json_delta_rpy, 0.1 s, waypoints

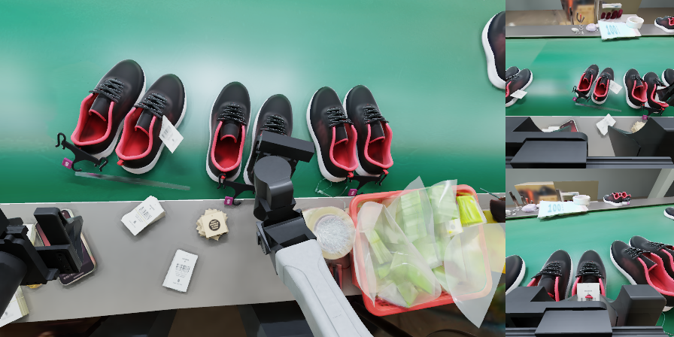R 489 -146 69, 85 -21 -48, -23 -97 2, 43. L 338 214 240, 76 2 -65, 1 -100 -2, 74. Camera 339 -8 661, 18 -16 -97, -3 -99 16

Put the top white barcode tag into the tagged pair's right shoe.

{"right": {"position": {"x": 9.7, "y": -1.3, "z": 11.4}, "rotation": {"roll": -0.1, "pitch": -2.0, "yaw": 0.5}, "grip": 0.53}, "left": {"position": {"x": -0.1, "y": -0.1, "z": -0.6}, "rotation": {"roll": 0.0, "pitch": 0.1, "yaw": 0.0}, "grip": 1.00}}
